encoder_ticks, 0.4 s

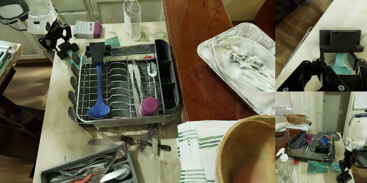R joints 42 11 -5 -149 0 162 74, 357 269 65, 3 2 -100, 60 80 3, 48. Camera 816 -223 752, -10 45 -89, 97 22 0
2525,2177,1994,353,2049,3889,2884,48

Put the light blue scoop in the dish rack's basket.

2511,2191,1991,415,2065,3820,2837,48
